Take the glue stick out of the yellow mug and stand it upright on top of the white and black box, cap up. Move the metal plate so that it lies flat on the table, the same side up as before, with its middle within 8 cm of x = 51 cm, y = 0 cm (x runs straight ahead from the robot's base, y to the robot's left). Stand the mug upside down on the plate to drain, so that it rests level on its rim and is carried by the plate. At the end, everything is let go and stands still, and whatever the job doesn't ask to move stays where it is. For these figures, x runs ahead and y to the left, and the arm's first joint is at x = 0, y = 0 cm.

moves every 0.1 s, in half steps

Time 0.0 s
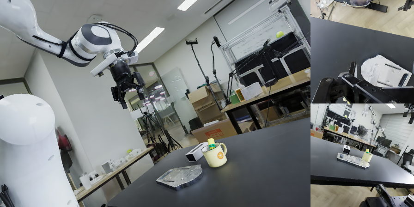C496 R487481424494600493416499554084e417393337

R512512509500500500471
R523524519503500499471
R542542532503500497473
R553554541503502497483
R558558540503502499493
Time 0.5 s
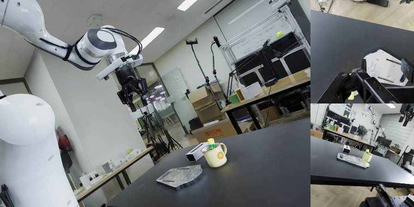C496 R491487429496600496416499555055e421392341

R563560542
R569558544501502498500
R573556550501500496500
R562542541
R564542540501498498500
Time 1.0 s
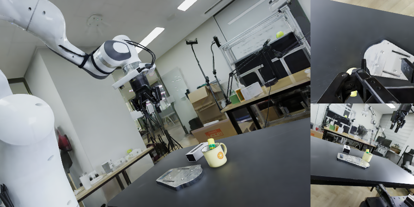C496 R500499437497600498417498556055e430392351

R567544544501498496500
R575548546
R565540538
R568544542499498496500
R571548545501498496500
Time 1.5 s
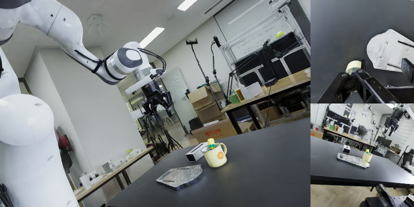C496 R509507444498600501418498557055e439393361

R576554549502500494500
R565544538
R566548541
R569548544501498496500
R575554551
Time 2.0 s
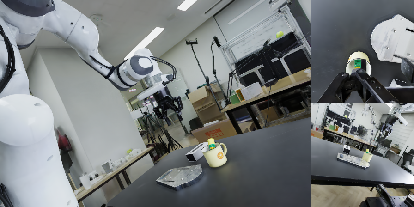C496 R519517452500600503418498557055e448397370

R566546541
R568550542499498496500
R571552545501498496500
R575556551502498494500
R566546541
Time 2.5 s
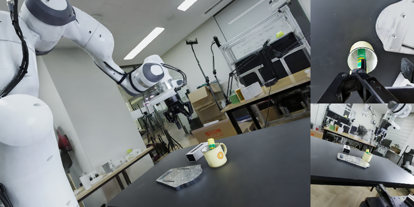C496 R528526459502600505418499558055e457403378

R567550544501498496500
R570552547
R575556551501498496500
R567550544
R560550539501498496500
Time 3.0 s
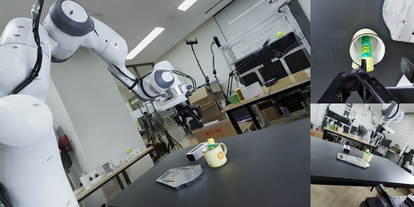C496 R537535466504600507419499558055e465411386

R553546534
R549540530
R544534526501498496500
R541528523
R534522517
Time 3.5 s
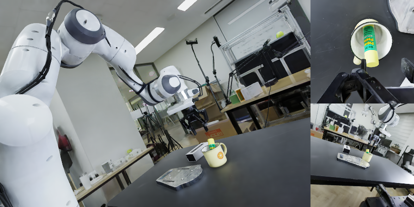C496 R542542471505600509419499559055e470417391

R529518513
R526516510
R524518509
R524518509
R524520509
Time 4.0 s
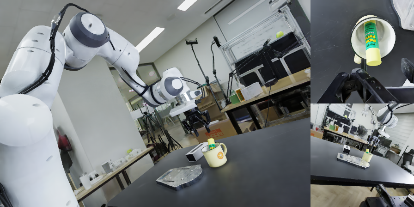C496 R544545472505599509419499559055e471420392

R521516508
R519510505
R518506504
R516502502
R515502501
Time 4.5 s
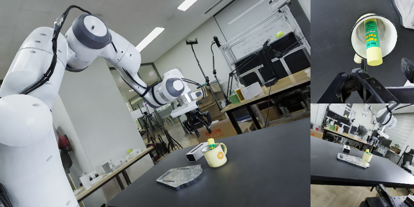C496 R545546473505599509419499559055e472421393

R515502501
R513502500
R509504499
R504502499
hold
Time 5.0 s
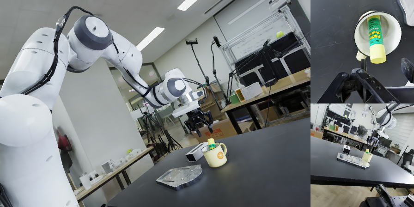C496 R547547473506599509418500558055e473422393

hold
R496498499
R495498496
R497498497
R496498499
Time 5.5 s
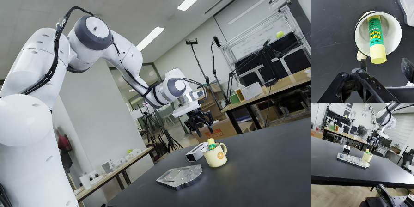C496 R547547473506599508418500558055e473423394

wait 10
R508512503
R515526505500496500500
R515526505
R516538508
R516544508
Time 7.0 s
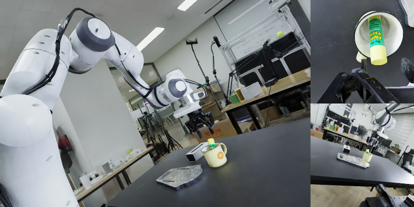C496 R547549473505600508418500557055e474424394

R516546508
R514542507
R514538507
R514534507
R516532508
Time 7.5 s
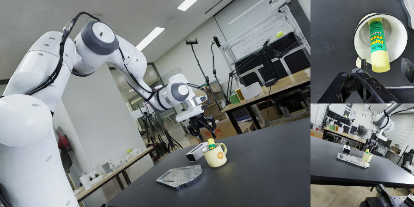C496 R547554473504600507418500557055e475427396

R514530507
R514530507
R514524507
R514520507
R514516509
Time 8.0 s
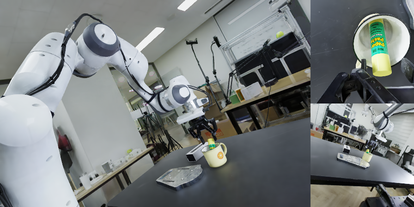C496 R547557473504600507418500557055e476428397

R516514510
R512512507
R509510503
R506504502
hold
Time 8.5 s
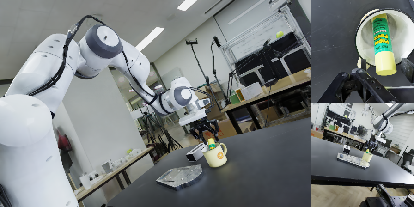C496 R549559474506600508417500556055e477430397

hold
hold
R496498499
R496500499
R497500497
R497500497
R497500497
R497500497
R497500497
R497500497
R497500497
R497500497
R497500497
R497500497
R497500497
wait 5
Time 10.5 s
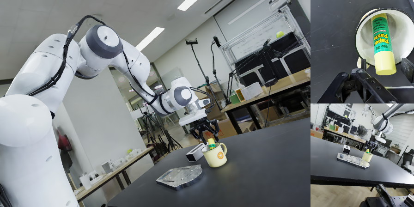C496 R549559474505600508417500556055e477430397

R500496500500500500460
R500496500500500500460
R500496500500500500460
R500496500500500500460
R500496500500500500467
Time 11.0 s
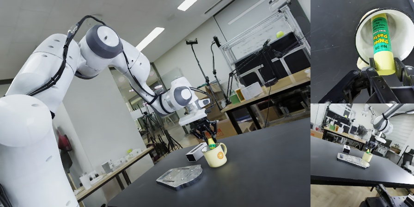C496 R549559474505600508417500556030e477430397

R500496500500500500470
R500496500500500500470
R500498500500500500470
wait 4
R498490499503500499490
R500480500503500497490
R499452502509500493490
R501426504514500490490
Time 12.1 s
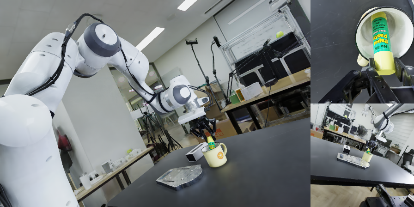C496 R549555475507599510417500556030e476427395

R501396504523500485490
R499374504528500482490
R490370516530500481490
R479374529533500480490
R471406551531500484490
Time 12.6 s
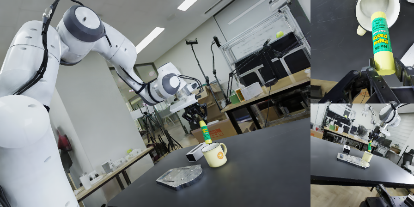C496 R550533479519595526417501556030e470416388

R465436568529500485490
R469462574526502488490
R473484582524504487490
R475496591523506489490
R477504598524506487490
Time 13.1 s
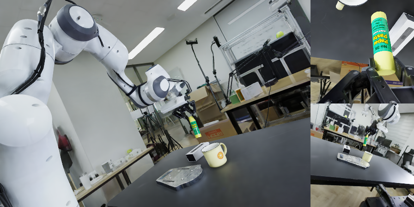C496 R543524493526588540416501554030e465413389

R491510578519506490490
R497522580519506490490
R501528585519506490490
R502530599522506487490
R507528587519506490490
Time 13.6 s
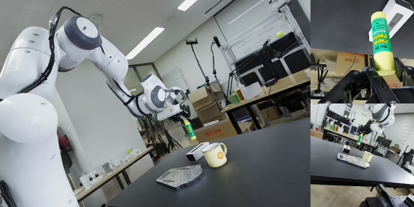C496 R537527505531582548416500554030e464418396

R506536589519506490490
R507544592519506490490
R509546593519506488490
R508554588517506489490
R510556578514506490490
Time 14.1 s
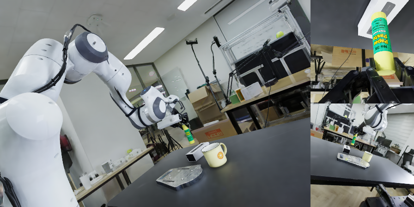C496 R534534517535576554416500554030e463426405

R514552567512506491490
R518540556511506493490
R520534545508504495490
R521530537508504495490
R521528531508506496490
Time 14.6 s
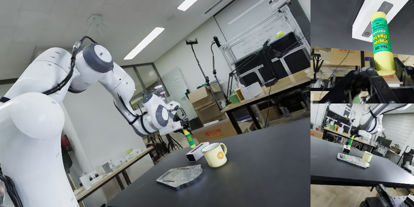C496 R533541522536575556416500554030e463434410

R519526530508506496490
R517526530508506496490
R516520527506504496490
R516520527506504496490
R514520526506504496490
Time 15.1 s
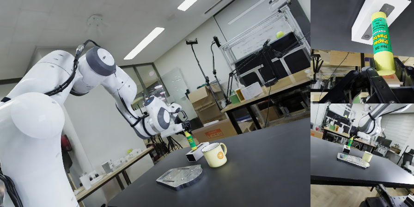C496 R534544523536575556416500554030e464437412

R515518524506506496490
R515516524506506496490
R513512522506506496490
R513508522508504496490
R513506522508504496490
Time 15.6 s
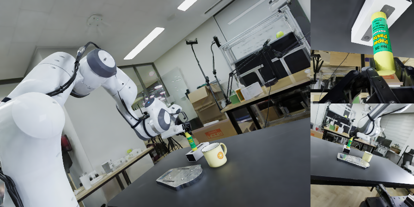C496 R534545524537574556416500555030e463438413

R514506520508504496490
R511508517505504498490
R508506513
R504504508
R501504503
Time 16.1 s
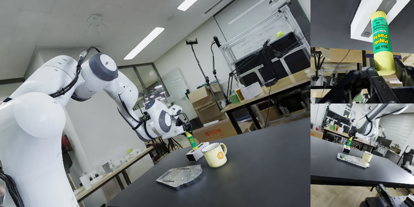C496 R536546527539572558417500556030e463441414

R501504498
R499504496
R499504496
R499504496
R499504496
R499504496
R499504496
R499504496
R499504496
R499504496
R499504496
R499504496
R499504496
R499504496
R499504496
R499504496
R499504496497500501525
R499504496497500501525
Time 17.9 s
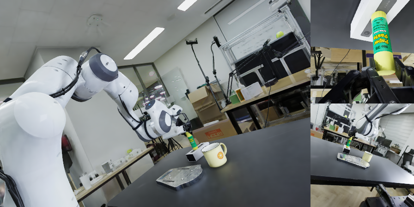C496 R536546527539572557417500556034e463441415

R499504496497500501525
R500494500501500498518
R498484506503500499508
R497480508
R497480508
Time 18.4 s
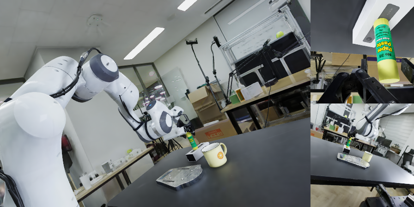C496 R536548526538574556417500556055e463442415

R497482508
R497486508
R497492503
R497496501
hold
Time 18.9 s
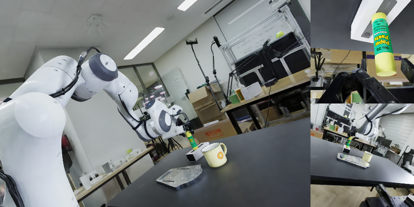C496 R536546527539573557417500556055e462441414

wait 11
R500488500
R500476500
R489462496497502501500
R478454490494504506500
R450468480484508514500
R424484470477512522500
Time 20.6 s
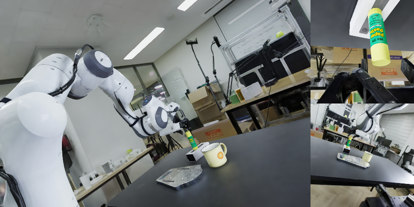C496 R533541526538575555419499558055e459437414

R409508463474514525480
R404526461474514525480
R409540458474514525482
R416546457472514524492
R420548458472516524500
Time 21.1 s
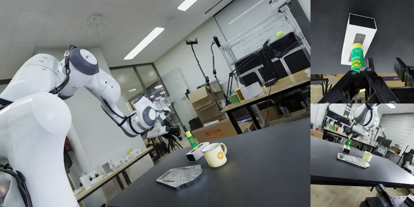C496 R515547521530587539425496566035e448430414

R421544461472516524500
R419542464475516523500
R419540466475516523500
R419540466475514523500
R419540466475514523500
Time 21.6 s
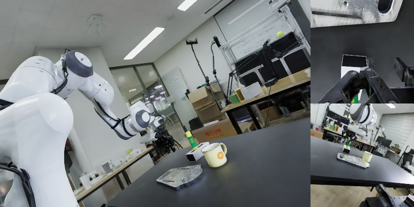C496 R499556515519596523432496574035e442430415

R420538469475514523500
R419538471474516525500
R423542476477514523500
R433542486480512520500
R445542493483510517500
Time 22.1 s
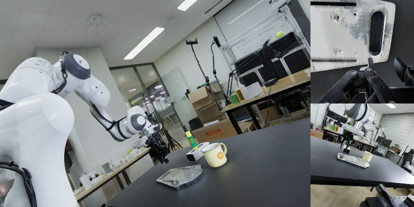C496 R484563507507599507440498580035e439430416

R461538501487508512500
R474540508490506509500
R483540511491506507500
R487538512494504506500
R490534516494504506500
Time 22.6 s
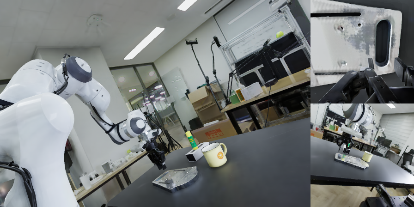C496 R478569505502600502443500582035e439432418

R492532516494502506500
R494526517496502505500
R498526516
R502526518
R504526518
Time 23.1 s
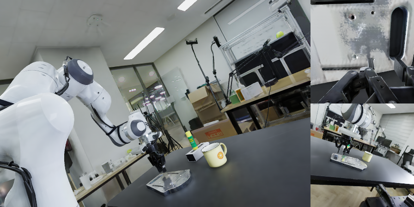C496 R477572505501600500443500582035e439434419

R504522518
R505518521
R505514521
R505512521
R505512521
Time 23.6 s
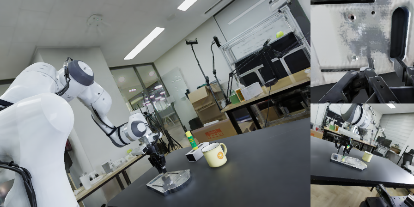C496 R477573505501600500443500582035e439436419

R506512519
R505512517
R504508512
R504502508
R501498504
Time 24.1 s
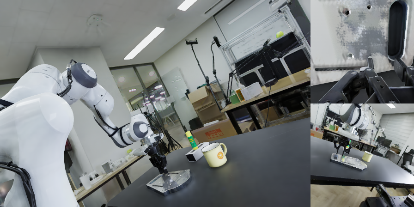C496 R478575507500600500444500583035e440438420

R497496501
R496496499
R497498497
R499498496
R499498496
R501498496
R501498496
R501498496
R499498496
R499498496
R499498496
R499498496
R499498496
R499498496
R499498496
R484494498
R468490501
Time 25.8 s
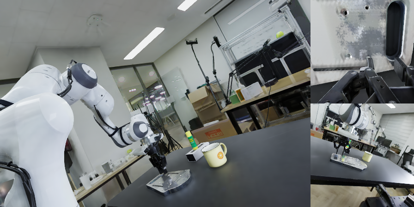C496 R477575508500600500444500583035e440438420

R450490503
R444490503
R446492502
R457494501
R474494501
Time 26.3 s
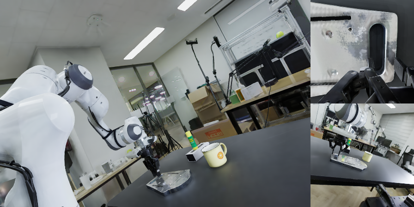C496 R466574509499600500444500583035e436437421

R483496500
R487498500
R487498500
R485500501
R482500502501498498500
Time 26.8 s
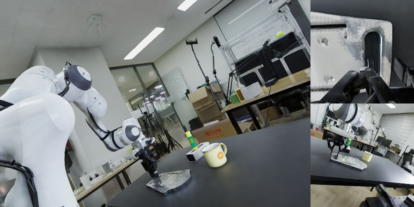C496 R463575509499600499444500583035e434437421

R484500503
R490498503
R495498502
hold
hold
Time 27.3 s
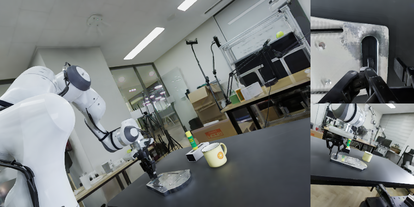C496 R462575509500600499443501582035e433437421

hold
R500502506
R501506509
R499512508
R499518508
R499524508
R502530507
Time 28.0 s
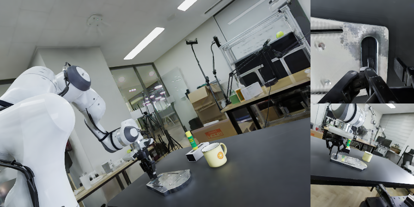C496 R461575509500600499443501582035e433438421

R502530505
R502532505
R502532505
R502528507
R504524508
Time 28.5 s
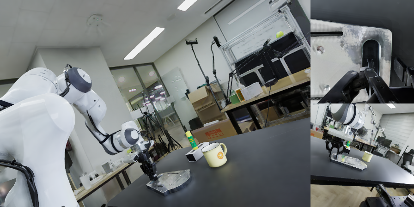C496 R461578508500600498443501582035e433439421

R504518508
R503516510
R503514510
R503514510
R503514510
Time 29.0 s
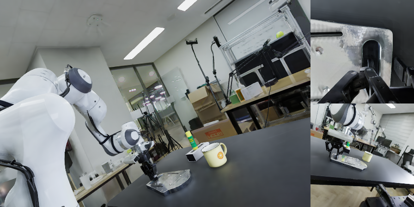C496 R461579508500600499443501582035e433440422

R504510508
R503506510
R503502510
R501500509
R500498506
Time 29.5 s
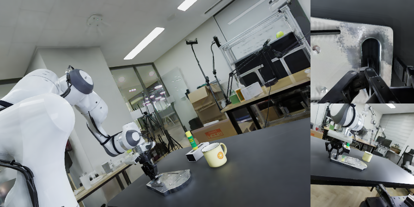C496 R462580509500600500443500582035e434441422

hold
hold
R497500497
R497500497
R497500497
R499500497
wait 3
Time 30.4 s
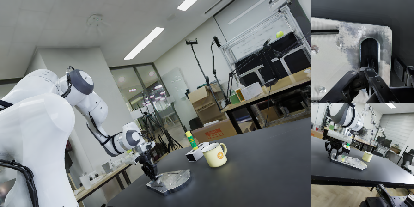C496 R462581509500600500443500582035e434441422

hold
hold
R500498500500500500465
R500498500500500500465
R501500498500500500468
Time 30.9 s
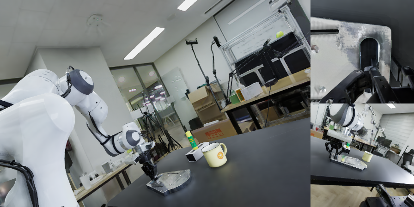C496 R462580509500600499443501582021e434441422

R501500498500500500478
R499500497500500500481
R499500497500500500481
R499500497500500500481
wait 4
R499496497502500501490
R499490497
R503480491505500504490
R508468484507500505490
R525462460507498505490
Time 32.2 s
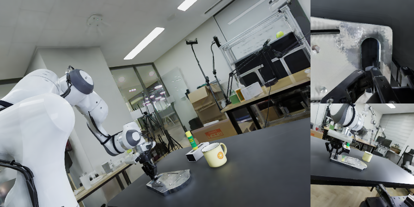C496 R462580509499600500443499582020e435440422

R540454436507498505490
R554454415506498502490
R563452404506498502490
R564454400
R560452405
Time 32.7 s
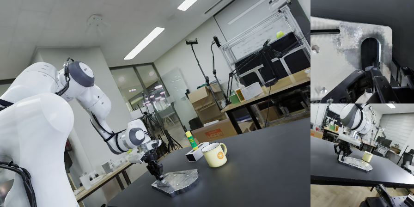C496 R470580499498600501444498583020e438435419

R500500500500500500490
R500500500
R495500509
R495500509
R495494509
R495488509500500500490
R495476507503500499490
R496466505
R499456497504498499490
R501448492506498500490
R509446476506496500490
R517444464506496500490
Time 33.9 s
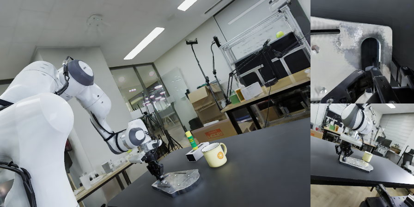C496 R470580497497600501443497582020e439434418

R533444444506496500490
R545446429506496500490
R555448420506496500490
R559450413506498500490
R545450434506498500490
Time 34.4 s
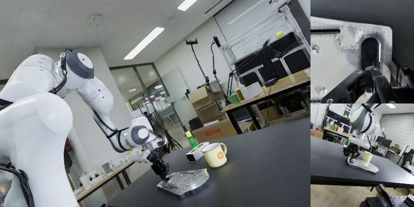C496 R479579484497600501442498582020e443429415

R545450435506498500490
R546450438506500500490
R538450454509500499490
R548454449507502498490
R553456449507504498490
